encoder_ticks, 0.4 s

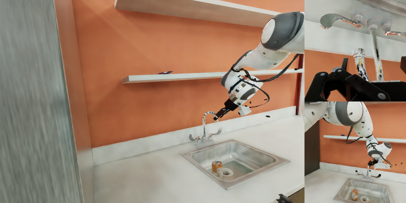R joints -44 42 15 -90 46 147 -95, 713 -340 310, 61 25 -75, -37 93 1, 87. Camera -46 429 591, 92 -36 -13, -37 -93 -6
1550,2525,2223,1021,2574,3721,970,87

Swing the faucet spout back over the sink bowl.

1603,2500,2219,947,2611,3846,1030,87
